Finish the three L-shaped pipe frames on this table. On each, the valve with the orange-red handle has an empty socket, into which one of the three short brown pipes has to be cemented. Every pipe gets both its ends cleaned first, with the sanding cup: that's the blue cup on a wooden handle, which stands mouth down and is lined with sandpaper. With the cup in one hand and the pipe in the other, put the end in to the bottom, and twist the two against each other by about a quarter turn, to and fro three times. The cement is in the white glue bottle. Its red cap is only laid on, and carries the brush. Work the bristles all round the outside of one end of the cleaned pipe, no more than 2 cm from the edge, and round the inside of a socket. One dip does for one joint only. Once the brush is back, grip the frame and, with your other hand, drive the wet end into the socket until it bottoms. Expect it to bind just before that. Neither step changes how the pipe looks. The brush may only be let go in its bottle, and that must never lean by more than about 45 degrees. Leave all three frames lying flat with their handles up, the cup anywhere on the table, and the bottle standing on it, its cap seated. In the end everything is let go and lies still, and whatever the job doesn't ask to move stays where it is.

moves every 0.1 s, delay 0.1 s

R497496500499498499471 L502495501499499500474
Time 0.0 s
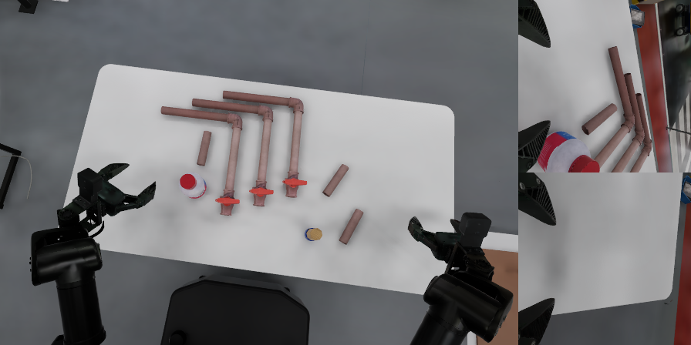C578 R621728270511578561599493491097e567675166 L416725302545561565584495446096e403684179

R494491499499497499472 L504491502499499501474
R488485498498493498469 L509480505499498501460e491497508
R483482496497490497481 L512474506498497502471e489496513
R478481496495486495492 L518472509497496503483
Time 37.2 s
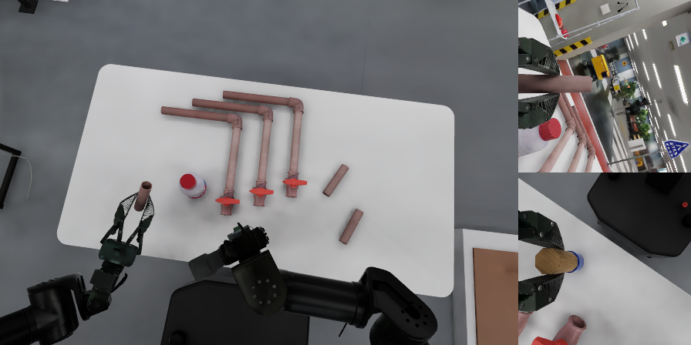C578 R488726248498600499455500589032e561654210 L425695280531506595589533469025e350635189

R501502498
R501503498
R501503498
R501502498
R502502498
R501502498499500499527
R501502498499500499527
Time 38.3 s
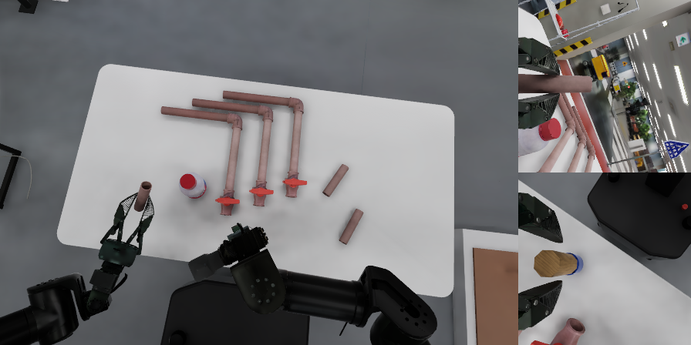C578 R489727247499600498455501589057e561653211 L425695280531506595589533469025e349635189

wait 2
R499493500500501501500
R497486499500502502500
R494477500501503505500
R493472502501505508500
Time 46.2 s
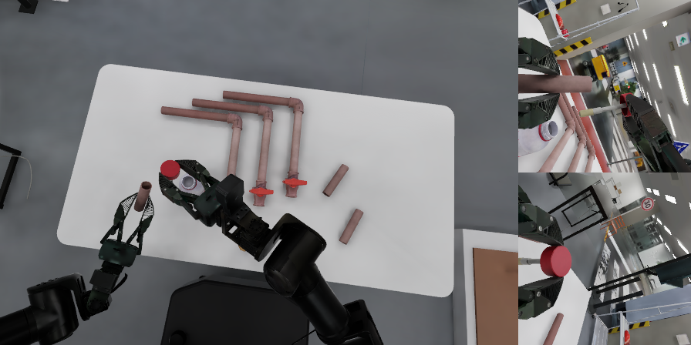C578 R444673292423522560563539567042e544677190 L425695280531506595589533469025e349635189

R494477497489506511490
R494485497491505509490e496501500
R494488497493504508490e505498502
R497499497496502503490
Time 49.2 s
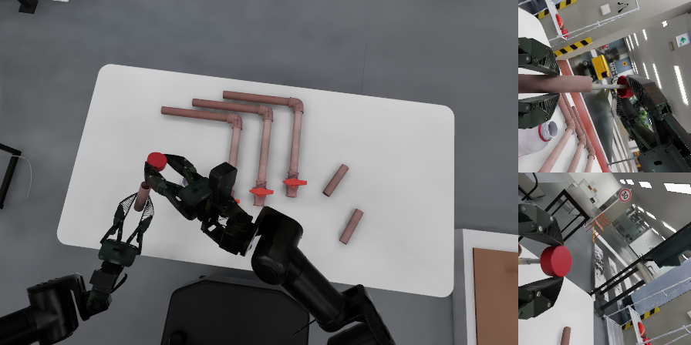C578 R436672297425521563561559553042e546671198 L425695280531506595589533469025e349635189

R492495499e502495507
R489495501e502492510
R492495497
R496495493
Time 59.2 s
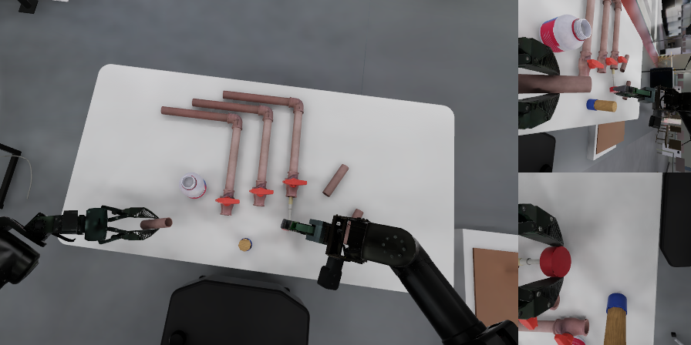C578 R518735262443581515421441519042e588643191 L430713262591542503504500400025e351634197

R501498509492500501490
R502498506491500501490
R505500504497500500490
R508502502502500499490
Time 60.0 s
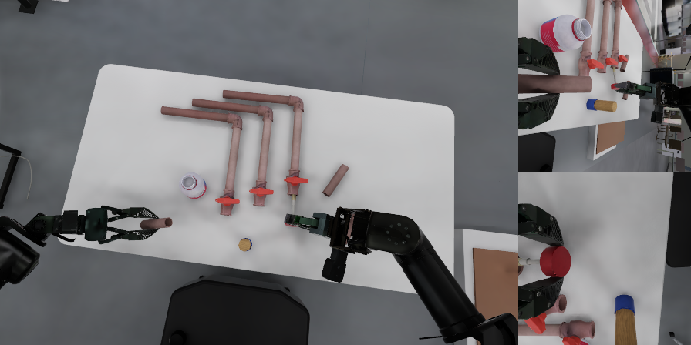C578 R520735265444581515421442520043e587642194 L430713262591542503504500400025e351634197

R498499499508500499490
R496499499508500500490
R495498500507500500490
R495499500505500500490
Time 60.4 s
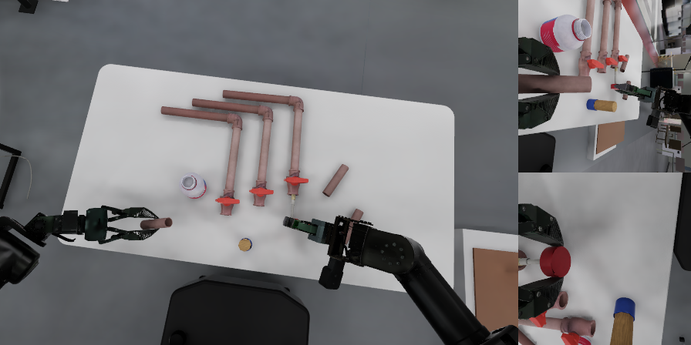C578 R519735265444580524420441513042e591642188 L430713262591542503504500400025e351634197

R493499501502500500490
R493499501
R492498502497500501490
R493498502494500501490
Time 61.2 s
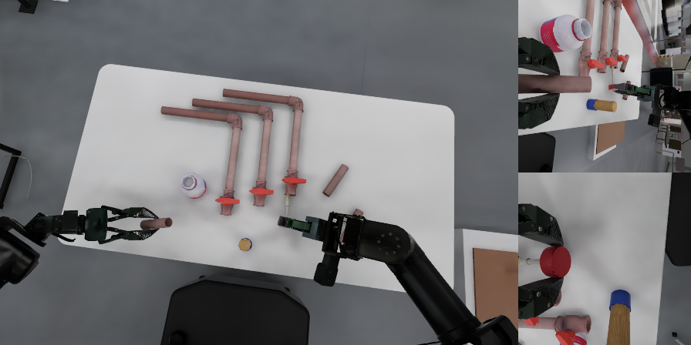C578 R515735264443581515421441518042e587643193 L430713262591542503504500400025e351634197

R504498504493501500490
R505498504494501500490
R507499503496500500490
R509500503
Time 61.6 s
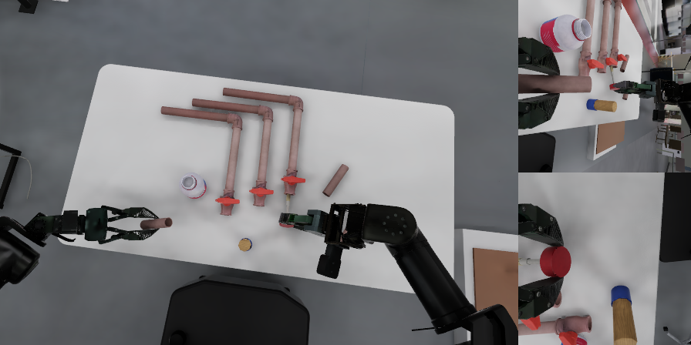C578 R516734264442581507422442525042e584643198 L430713262591542503504500400025e351634197

R509501501501500499490
R509501499503500499490
R507500499506501499490
R505499499507501499490
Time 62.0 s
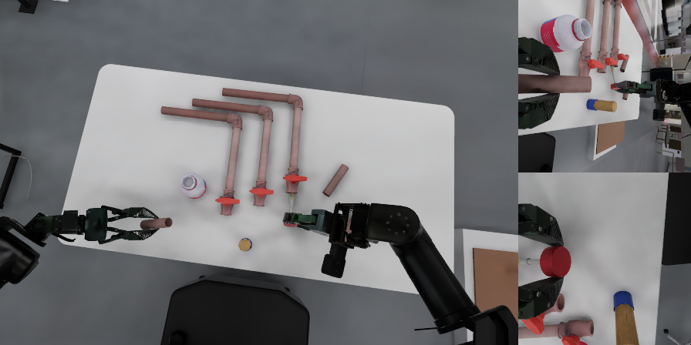C578 R519735265443582509422443523042e585642198 L430713262591542503504500400025e351634197

R499499498507500500490
R494499500506500500490
R493499495503500500490
R495498492
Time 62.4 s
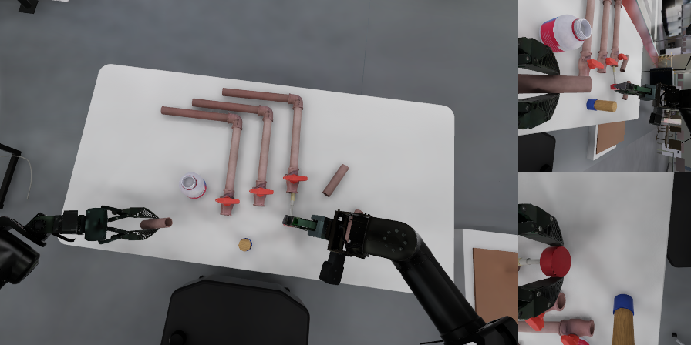C578 R518735264443581516421441518042e588642192 L430713262591542503504500400025e351634197

R498499493
R499499494e502504492
R499499494e503504491
R499499493501500500490
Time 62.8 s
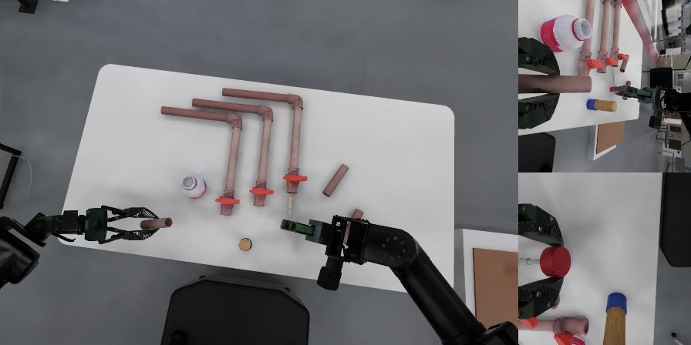C578 R517735261443581516421441518042e589643190 L430713262591542503504500400025e351634197

R500499494
R501499496
hold
hold
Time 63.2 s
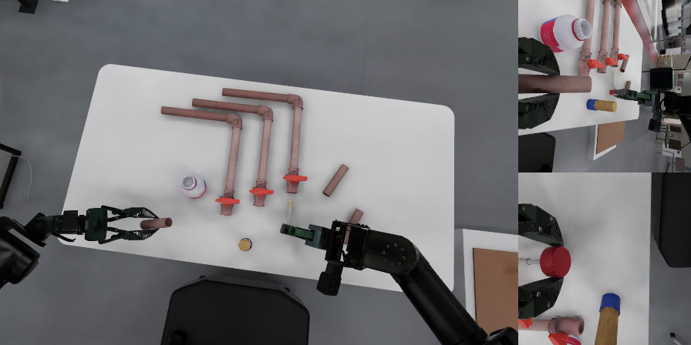C578 R517735258443581517421441518042e590643187 L430713262591542503504500400025e351634197

R500499502
R500499502
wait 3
R499493500500501501490
R498487499498503503490
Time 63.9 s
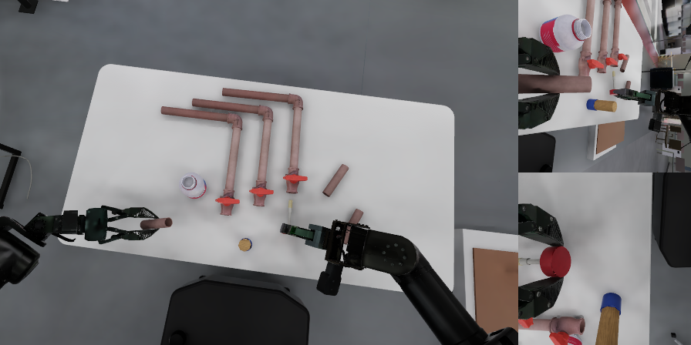C578 R517734259443581517421441518042e591643187 L430713262591542503504500400025e351634197

R496475499496506506490
R495468499494507507490
R490463501493509509490
R486462504492511511490
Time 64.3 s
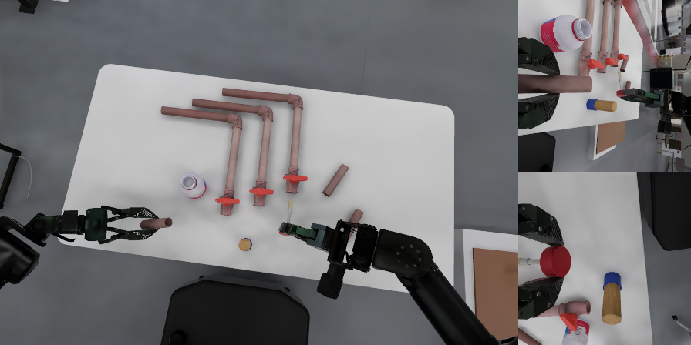C578 R514724258438577517429436529042e593641185 L430713262591542503504500400025e351634197

R481469507491511512490
R478478509491511512490
R473482510491511512490
R471484510491511511490
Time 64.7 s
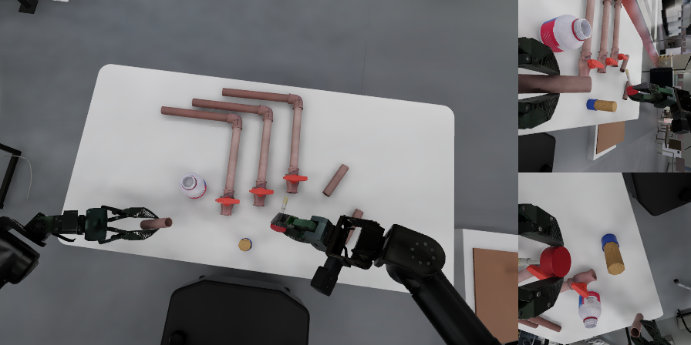C578 R505711262428567519449430550042e593641184 L430713262591542503504500400025e351634197

R470484510491511512490
R470484510491511512490
R471484510491511512490
R470483510491510512490e491515500
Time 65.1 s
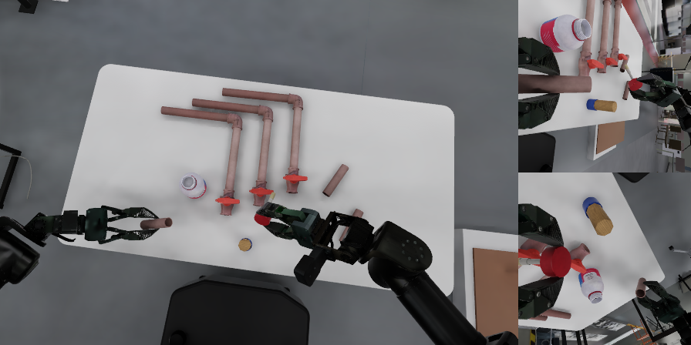C578 R496706267422558523468431565042e591644185 L430713262591542503504500400025e351634197

R470483510491510512490e490516500
R470483510490511513490
R470483510491511513490
R470483510491511512490
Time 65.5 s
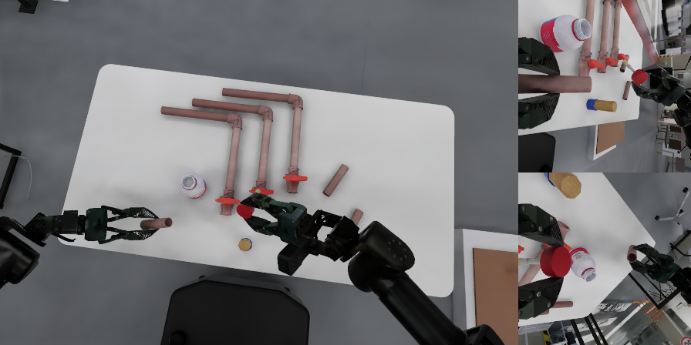C578 R484699272417548529491437577042e588649185 L430713262591542503504500400025e351634197

R470483510491511512490
R470482510491510512490
R470483510491510512490
R469483511491511512490
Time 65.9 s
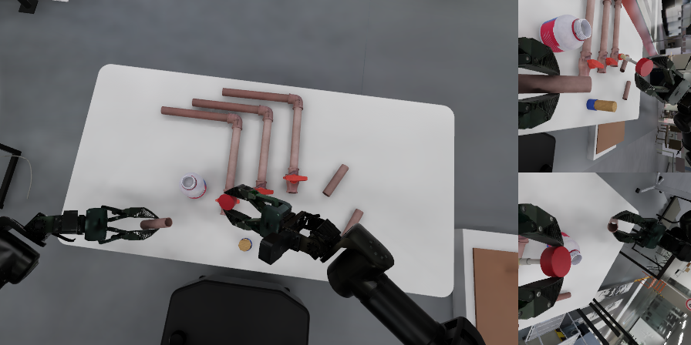C578 R473693277416539538514448584042e583654187 L430713262591542503504500400025e351634197

R468487510492510512490
R468490510492509512490e475523503
R468496510492509511490e472524503
R467498511493509510490
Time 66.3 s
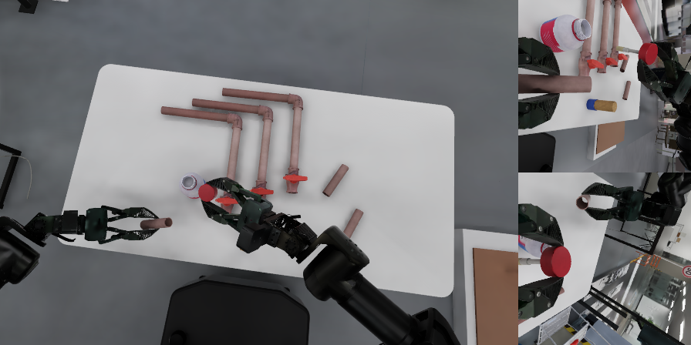C578 R462688282417530546534462586042e575661189 L430713262591542503504500400025e351634197

R469501510493507509490
R474501509494506507490
R480502508496505506490
R487500504498503504490
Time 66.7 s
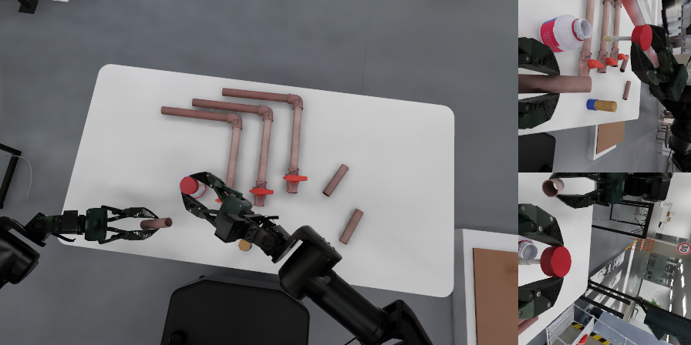C578 R451689286419525552546473585042e565668190 L430713262591542503504500400025e351634197

R490501503497503503490
R490501504497503503490
R489500503498502503490
R492501503498502502490
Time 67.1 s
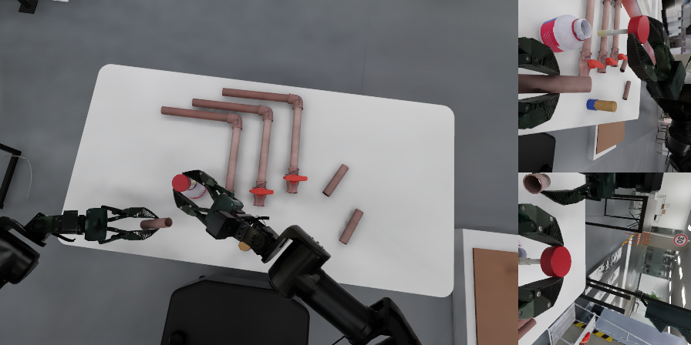C578 R446689287420523555551478583042e561670191 L430713262591542503504500400025e351634197

R493501503498502502490
R495501502
R495501502499502502490e491505498
R494501503499502502490
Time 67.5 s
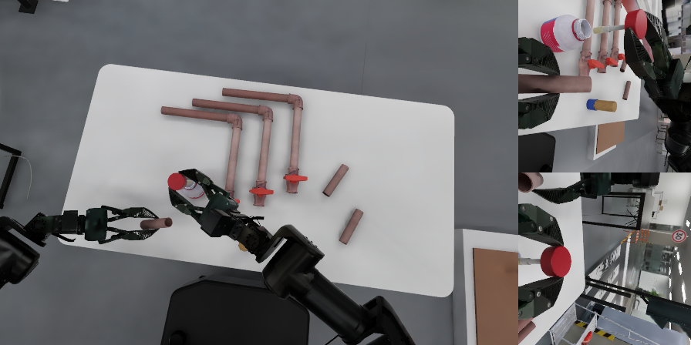C578 R444689288420523556553481583042e558671191 L430713262591542503504500400025e351634197

R493501502498502502490
R497501502
hold
hold
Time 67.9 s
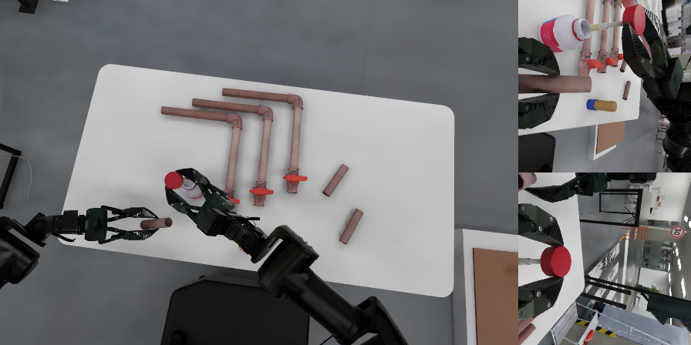C578 R442689289421522557555483582042e555673191 L430713262591542503504500400025e351634197

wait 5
R502514502
R503529504501499501490
R503529501
R502530501
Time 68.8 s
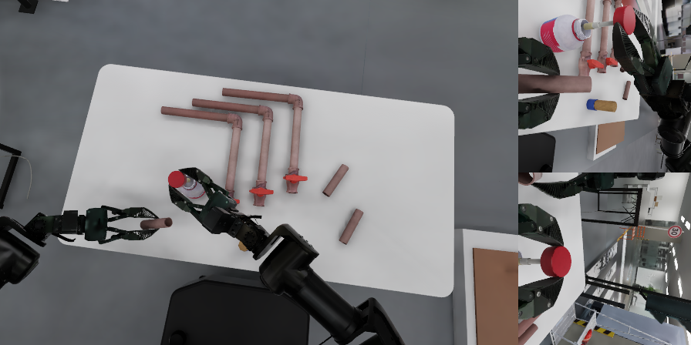C578 R443695290421520557555483582042e554673190 L430713262591542503504500400025e351634197

R501528503
R502530502
R501524501
R500520501
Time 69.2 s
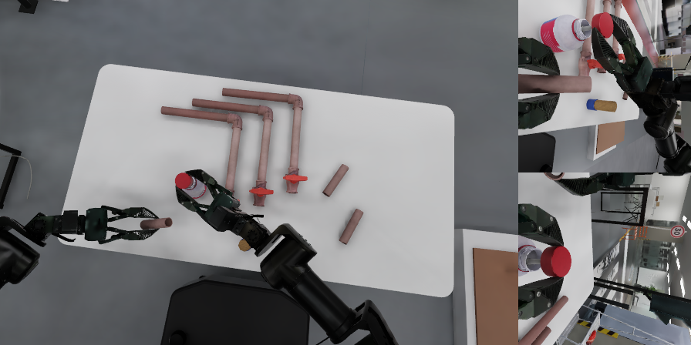C578 R444705292421520557555483582042e551675189 L430713262591542503504500400025e351634197

R500517499
R500512499
R499509499
R500509500
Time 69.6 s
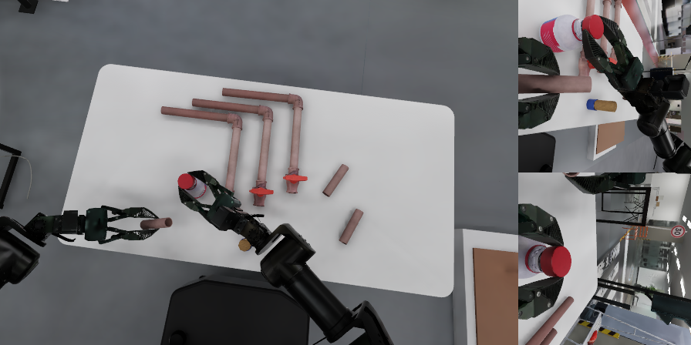C578 R445711292421520558555483582042e549675190 L430713262591542503504500400025e351634197

R499507500
R500505501498500501490
R500503501495500503490e501497505
R500504501492500505490e501497505
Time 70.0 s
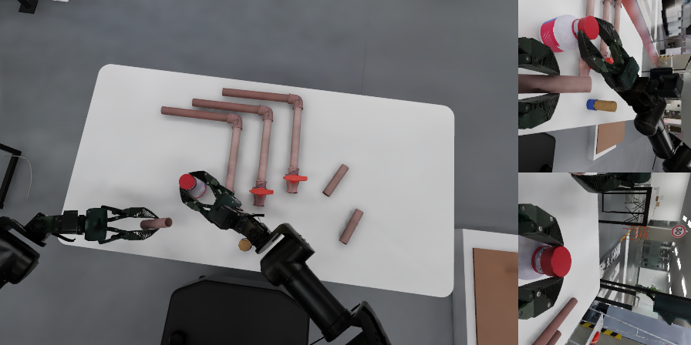C578 R445713292420521557556488582042e548675190 L430713262591542503504500400025e351634197

R501506500491499505490
R500507499493499504490
R500506501496500503490
R499504500
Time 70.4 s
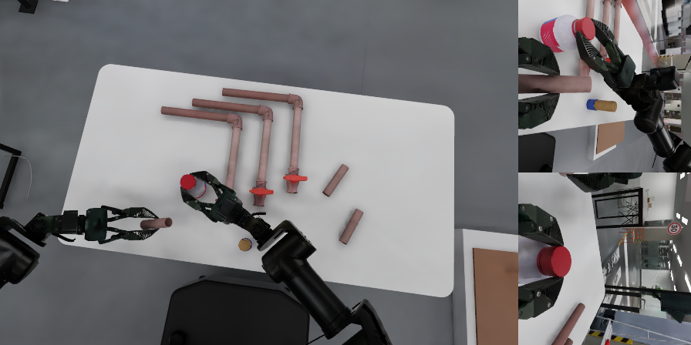C578 R445716293419521554555500583042e547675191 L430713262591542503504500400025e351634197

R499502499
hold
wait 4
R500494499
R500487499
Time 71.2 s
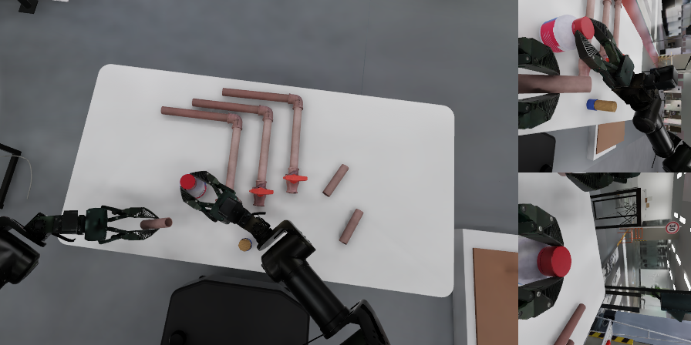C578 R445716292419521554555500583042e547675191 L430713262591542503504500400025e351634197

R501471501
R501459502
R502447503503499499490
R504444501504497498490
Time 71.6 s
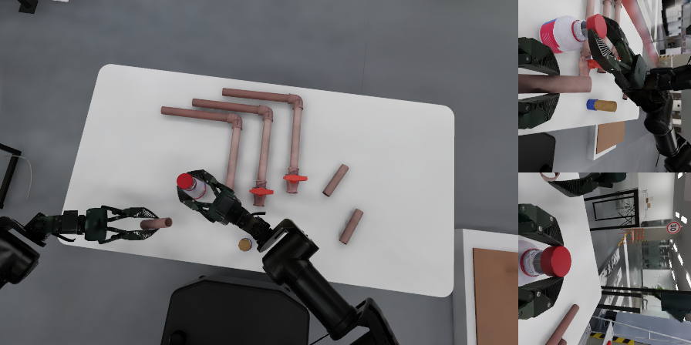C578 R445706292419523554555501583042e552673191 L430713262591542503504500400025e351634197

R508447500508494495490
R511455499510492493490
R517471497511490490490
R520483495512489488490
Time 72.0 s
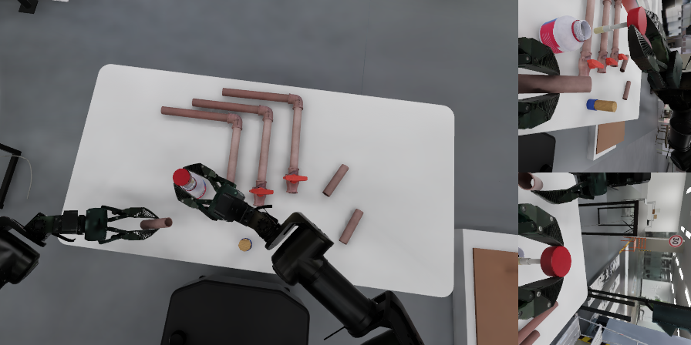C578 R448688290416524548547489588042e561667195 L430713262591542503504500400025e351634197

R526497493512489488490
R527503491512488488490
R530511490512488488490
R530511491512489488490e518489494
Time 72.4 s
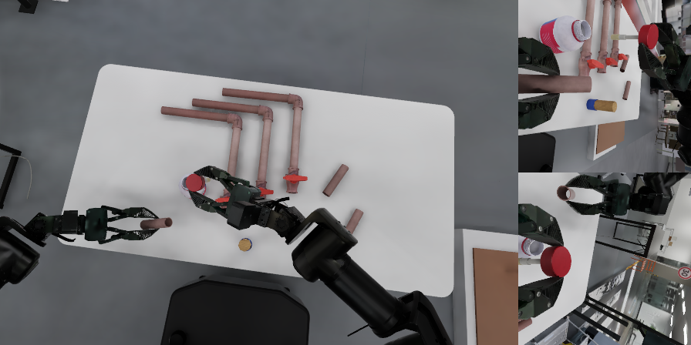C578 R457687286413531537527468591042e570660196 L430713262591542503504500400025e351634197

R531513491511489488490
R530510491511489488490
R532511492512489488490
R530510491512489488490
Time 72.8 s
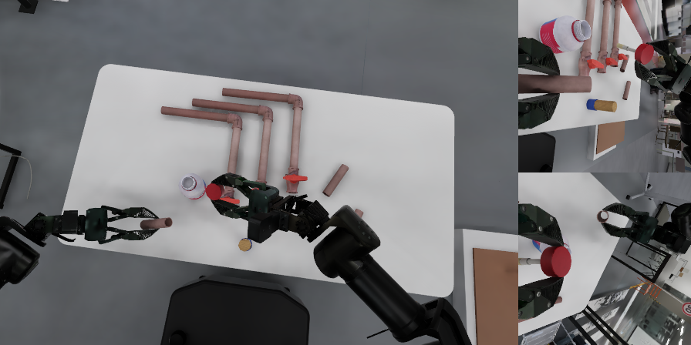C578 R468692281413541528505451587042e577656194 L430713262591542503504500400025e351634197

R531512491511489488490
R530511490511488488490
R531512491512489488490
R531511492512489488490
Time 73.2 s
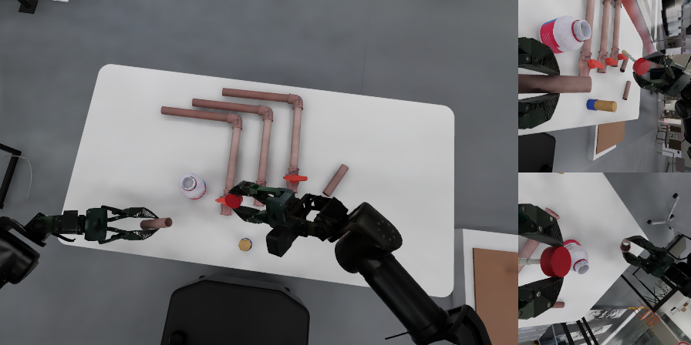C578 R480697276417551521482438576042e582651193 L430713262591542503504500400025e351634197

R530513491511489488490
R530514492510490489490e507495495
R529517491509490490490e506497494
R529519491509491491490
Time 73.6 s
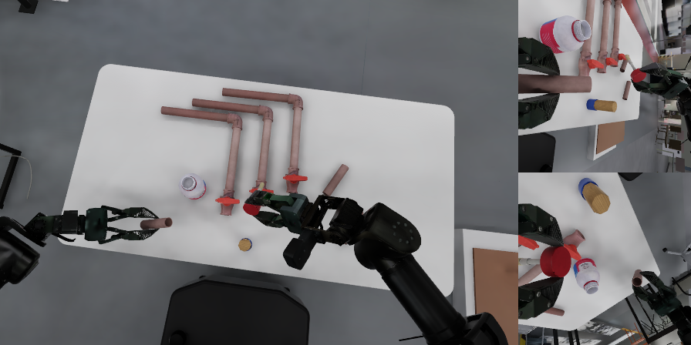C578 R491703272423561517460432562042e585648192 L430713262591542503504500400025e351634197

R529520491509491491490
R529521491509491490490
R529520492509492490490
R529519491509491491490
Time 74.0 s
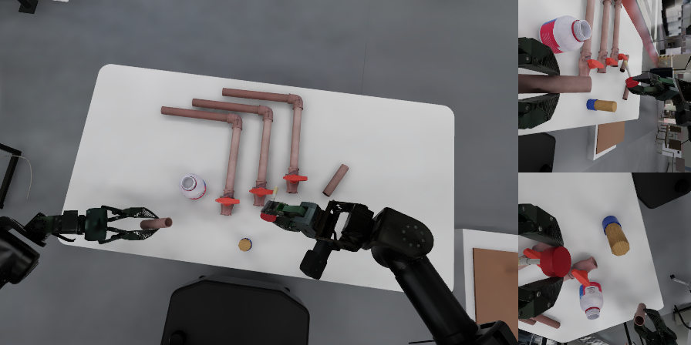C578 R503712268429569516443432546042e588646190 L430713262591542503504500400025e351634197

R529520490508491491490
R528519491508492491490
R517511495505495495490
R513510495504495496490
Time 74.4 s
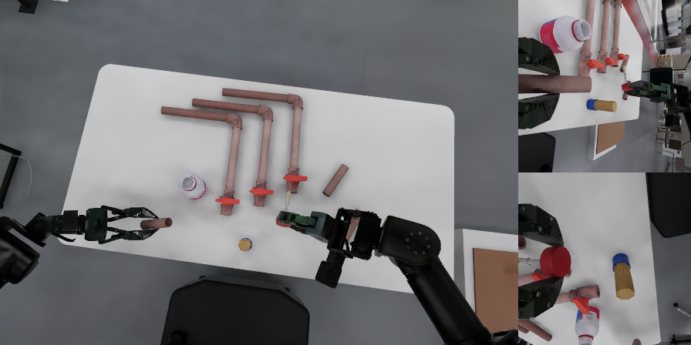C578 R513720264436575516431435531042e590644188 L430713262591542503504500400025e351634197

R512513495505495495490
R513513495505495495490
R508508495503497497490
R505507497502497498490
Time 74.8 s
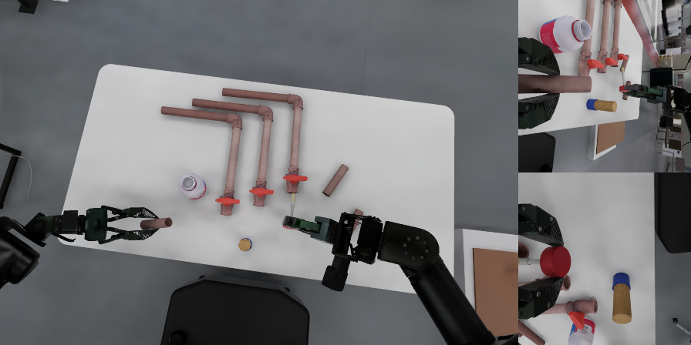C578 R518725262440578517425438522042e591644186 L430713262591542503504500400025e351634197

R504508497502497498490
R504508498502498497490
R503506498501498498490
R503505498501498499490
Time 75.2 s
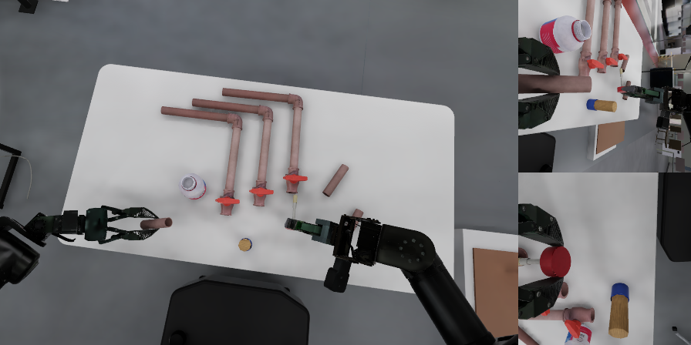C578 R520728262442580517423440519042e591644186 L430713262591542503504500400025e351634197

R502506499502498498490
R501506499502498498490
R499505498
R499502499
